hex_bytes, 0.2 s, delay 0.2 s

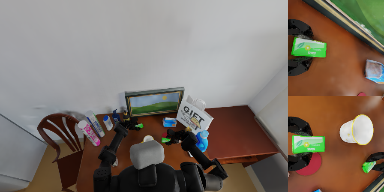R 180 1245 514, -51 84 18, 24 -6 97, 39. L -95 1283 698, 55 76 34, 41 11 -90, 40. Camera 1296, -2 74 67, 100 3 0

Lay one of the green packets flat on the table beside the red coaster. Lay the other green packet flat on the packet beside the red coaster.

79D7ED8938027FB805FFF800800800800800800FFF
